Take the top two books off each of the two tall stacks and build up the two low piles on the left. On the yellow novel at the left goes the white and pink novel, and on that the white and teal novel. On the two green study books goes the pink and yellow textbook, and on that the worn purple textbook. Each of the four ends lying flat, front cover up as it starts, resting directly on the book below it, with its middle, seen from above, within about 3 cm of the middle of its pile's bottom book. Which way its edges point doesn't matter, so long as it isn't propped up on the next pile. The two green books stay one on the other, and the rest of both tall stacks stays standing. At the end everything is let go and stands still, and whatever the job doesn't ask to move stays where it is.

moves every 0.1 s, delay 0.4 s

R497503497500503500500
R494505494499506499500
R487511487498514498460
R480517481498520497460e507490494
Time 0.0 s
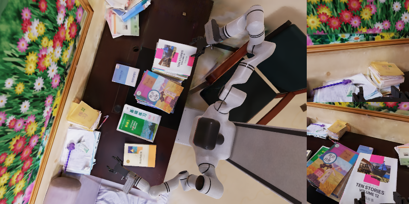C586 R553729334445583492490502599064e626702327 L432783172416526547549503587065e550776147

R475521475498523497460e502479493
R473525472497528496467
R472526470498528496479
R471525471498527496494
R472525473498527496500
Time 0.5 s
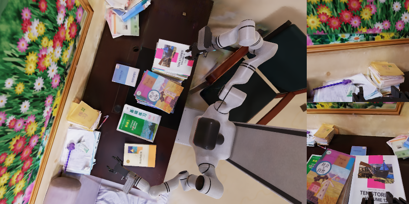C586 R546735328447585503517507598027e626699325 L432783172416526547549503587065e550776147

R473525474498527495500
R478525478498527495500
R482524481498528496500
R489523488497528497500
R493522492496528498500
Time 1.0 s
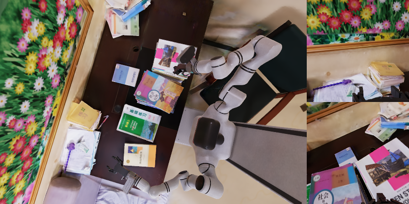C586 R530747313459588522568514572000e612675317 L432783172416526547549503587065e550776147

R497522497496529498500
R498521498496529498500
R499521498496530499500
R498521498495530500500
R499520498496527500500
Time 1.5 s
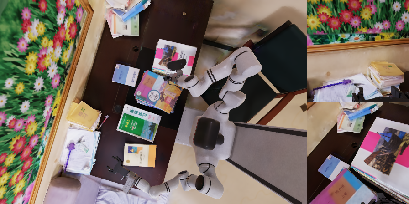C586 R523758306477592532596516524000e585659298 L432783172416526547549503587065e550776147

R499519499497524500500
R500518499498515500500
R501517500499507500500
R501513499
R502509499
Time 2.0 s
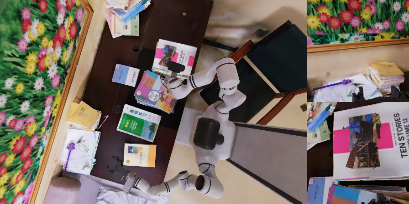C586 R521768305494595532594516470000e569661290 L432783172416526547549503587065e550776147

R501505500
R501502501
hold
hold
hold
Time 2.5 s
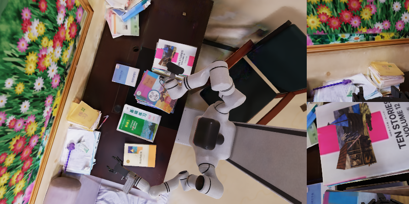C586 R521775304497595531590516460000e564663288 L432783172416526547549503587065e550776147

R501502501
R500503501
R501504500
R500500500
hold
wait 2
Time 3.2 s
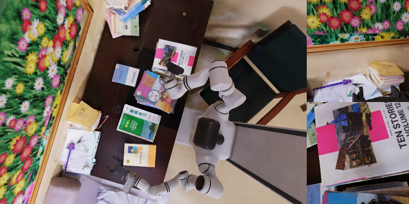C586 R521775304497595531590516460000e563663288 L432783172416526547549503587065e550776147

hold
R501497500 L504500504498502501500
R501495500 L507499508496505503500
R502493505 L516498518493511507463
R504494510 L524498525490516510463e511498485
R506497512 L531498532488520513475e512498482
R506499510 L534498532487521515494
R503504506 L536497536488522516500
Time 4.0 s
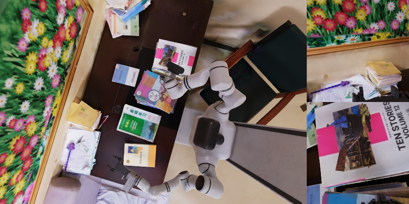C586 R521774305497595531590516460000e564663288 L434783175418525551554510583059e551776147

R501508502 L536497537489522518500
R501508500 L536497537490522519500
R501506500 L536496538491521519500e498497493
R499503498 L536495539493521520500e496497494
R498502496 L536496536494521520500
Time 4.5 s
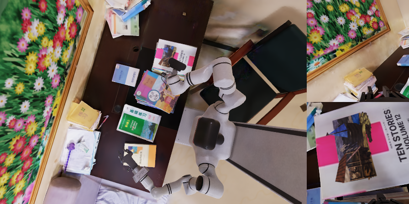C586 R523774309497595531590516460000e566662291 L451781193435518574572546552029e555775142

R493501488 L536496537496521520500
R490500481 L536495538497521521500
R489500479 L537495539498520522500
R489500478 L537494540500520522500
R492500485 L537494539502520521500e483497508
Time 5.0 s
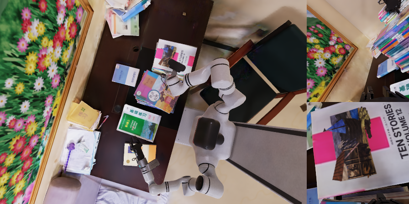C586 R523776308497595531590516460000e564663289 L470779213463512592561578515029e553774141

R495500490 L537494539503520522500e481495509
R500494501 L534495537503518520500
R503489506 L532495537504516518500
R508480518 L524495536504511512500
R511473526 L517497534502507506500
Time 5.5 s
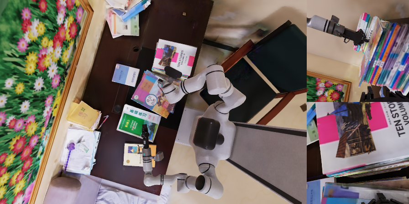C586 R519776299497595531590516460000e561664285 L489777233496504600524597497029e545774146

R508477522 L509499525501503503500
R504485514 L504500517e496498500
R501493507 L501500508e497498495
R499497503 L498499501
hold
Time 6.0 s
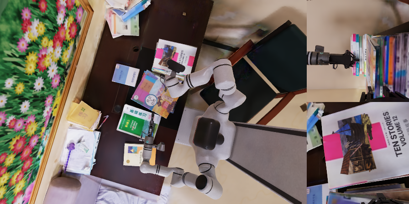C586 R522768307498595531590515460000e567662289 L502776250516500599500600500029e539772154

hold
hold
hold
L501500504
L501500509
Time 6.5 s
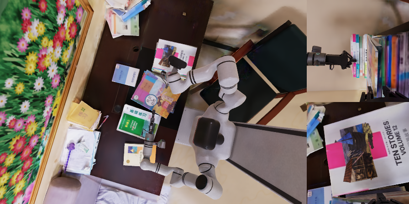C586 R523765309497595531590516460000e570661292 L503776253516500599500600500029e538772154

L503500514
L504500517
L503501511500501500471e495497497
L502500505500501500471e494496492
L497500499500499500484
L499500500500499500495
L499494499501499500495
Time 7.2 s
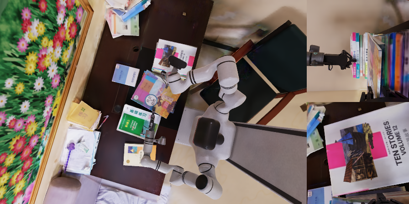C586 R523765309497595531590516460000e570661292 L504775259516500599500600500022e538772156

L499488498502500500495
L494482486
L490479475e492491477
L482483458499500502495e489486469
L477489445496500502495
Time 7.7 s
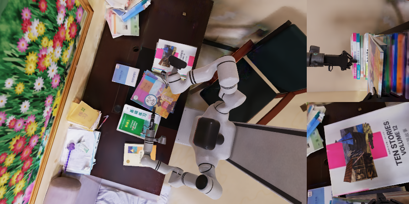C586 R523765309497595531590516460000e570661292 L503774259516500599500600500006e537771153

L474491439496499502495
L475491439496500503495
L476496444496499503495
L478499449496497503495
L483514460496494502495
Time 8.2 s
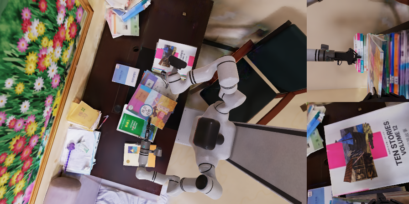C586 R523765309497595531590516460000e570661292 L495767240516503599498600498006e532765143

L486525469497491502495
L492544481496487501495
L494554490496483501495
L499562496496482500495
L500564499496482499495e547531517
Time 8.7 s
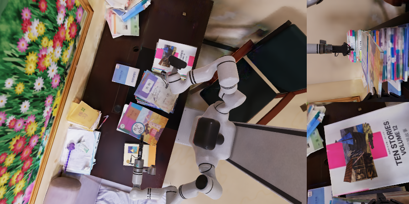C586 R523765309497595531590516460000e570661292 L484771215510511599493599490006e529758132

L501558502497484499495e539526522
L501550505498486500495
L500538507499490499495
L501530509500494498495
L501516509
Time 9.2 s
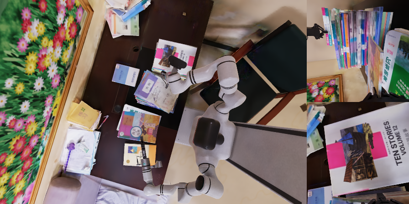C586 R523765309497595531590516460000e570661292 L481801210480520596496598479006e547769133

L501508508
L499501505
L499498502
L499497501
L500497501
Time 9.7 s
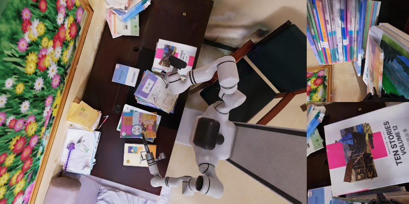C586 R523765309497595531590516460000e570661292 L482818213468523592500597476006e554774141

L500497501
L500497501
L500498501
hold
hold
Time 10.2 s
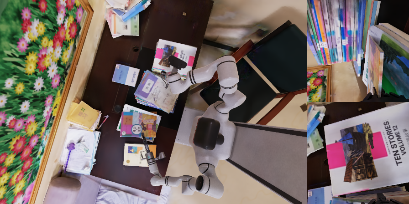C586 R523765309497595531590516460000e570661292 L481818214468523592500597476006e554775141

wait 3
R501508499 L500502500496500498527
R501516498 L500505499492499495527
R503524498 L499511496486499492521
R502528499 L499515495482499490500
R502525500 L499512490484499493500
R503521501 L501511485486499495500
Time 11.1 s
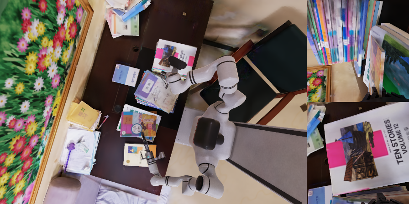C586 R522767309496595531590517460000e569661291 L481817215469525592502597474020e554774140

R502512501 L504508477492499497500
R502505500 L506504473497499500500
R497502493 L506497475504499502500
R493501486 L505489481510500504500
R490501480 L504482489516500504500
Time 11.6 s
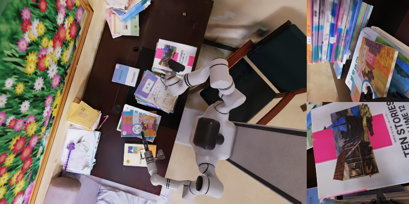C586 R523778308496595531590516460000e564664290 L482822212473550582516587453032e556772134

R489501478 L504476497520500505500
R492502483 L509469518517506503500
R496502489 L513465536512511502500
R500496497 L515462547509515502500
R502491502 L517462551508516501500
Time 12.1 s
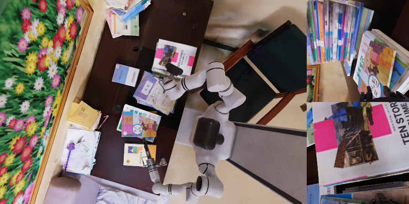C586 R520778303497595532590516460000e561665287 L485815203470533590509594468032e558771132

R505477509 L518461552508516501500
R506466513 L518462552508516501500
R503470510 L517464551507516500500
R501479506 L516466551506515500500
R501490502 L513477546504510500500
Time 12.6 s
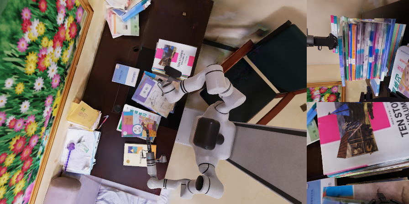C586 R519775301497595531591516461000e561664285 L493795223491512599501599488032e550772138

R501498500 L510487541502506500500
L505497528
L503501518
L500504508
L500503503e496498497
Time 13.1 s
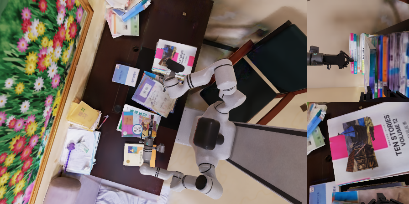C586 R520764305497595531590516460000e568661289 L501778248514500599500600500032e538771149

L499504501e497497495
L497504499
L498504499
L498504500
L498503500
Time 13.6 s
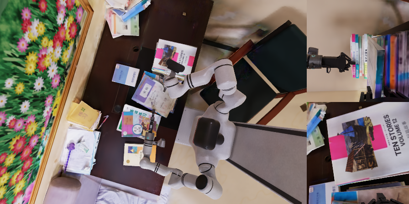C586 R520765305497595531590516460000e568661289 L503777255516499599500600501032e536771152

L499502500
hold
hold
hold
R500494501499497500500 L501500504
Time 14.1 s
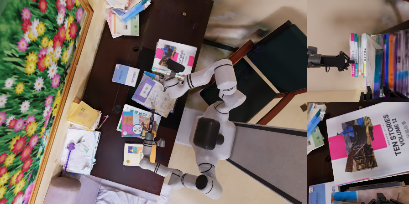C586 R520765305497595531590516460000e568661289 L502778254516500599500600500032e536771152

R500489501498495500500 L501500509
R501480505497490500500 L503500513
R502473509497486499500 L503500514
R505471521496488500500 L502500509500501499468
R508473529496489500500 L501500504500500499468e495497496
R514483542496495500500 L501499501500500500480e496497493
R517493549497500500500 L499499498500500500488
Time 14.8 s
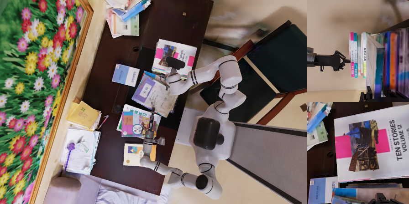C586 R521759306495596528595513471000e573660293 L502778258516500599499600500032e536771153

R521500557498504499500 L498490496501500500488
R520503558498505499500 L498481493502500500488
R522505559498505499500 L492476478501497501490
R522505558498505499500 L485477463500495501490
R520505551498506499500 L477482448498493502490
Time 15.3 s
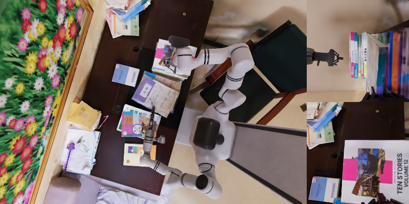C586 R527750325492598521598511484000e584662305 L503778259516500599500600500013e535770151

R518505543498505499500 L476484441496493502490
R512504528498503499500 L476488441495492502490
R508503518 L477492444495491502490
R503502507 L481507453495491502490
R502501502 L485519461496491502490
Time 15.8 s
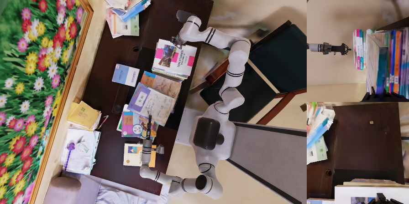C586 R536752353494598518597510477000e586667312 L496768242509503600498600497013e537767140

L490538473496490500490
L491551481496488500490
L494560488496488500490
L495561490497488499490
L497557494497489499490
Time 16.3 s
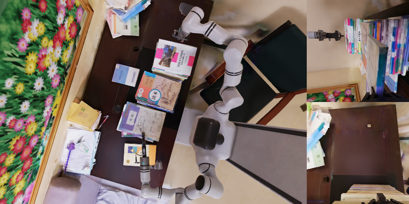C586 R539752360495598517596509474000e584669314 L485773218492512599495599487013e543764127

L497550497498491499490
L498538503499494499490e505511520
L498529507500496499490e501508518
L499514510
L499506508
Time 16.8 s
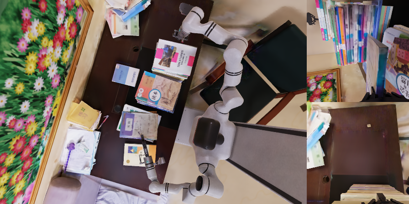C586 R539752360496599517596509475000e584669314 L482804211472521594496597477013e554771132

L499499505
L499497503
L499497502
L499497501
L499497501
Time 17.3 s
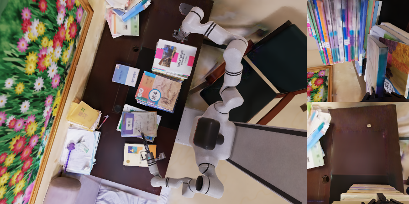C586 R539752360496599517596509475000e584669314 L481816213468523592499597476013e554774138

L500497501
L500497501
hold
hold
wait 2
R498506500 L500502500497500497490
